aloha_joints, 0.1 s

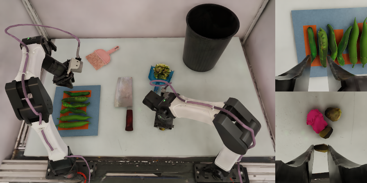R joints 51 98 58 -44 13 60, 194 -81 36, 25 -4 -97, -17 -99 0, 23. L joints 13 114 102 -89 33 106, 352 323 149, -1 -57 -82, -100 0 1, 26. Camera -174 6 968, 51 3 -86, 2 -100 -2
[0.228, 1.982, 1.782, -1.545, 0.572, 1.845, 0.31, 0.888, 1.704, 1.019, -0.764, 0.225, 1.046, 0.27]

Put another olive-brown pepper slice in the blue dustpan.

[0.228, 1.982, 1.782, -1.545, 0.572, 1.845, 0.31, 0.835, 1.721, 1.213, -0.872, 0.326, 0.996, 0.15]
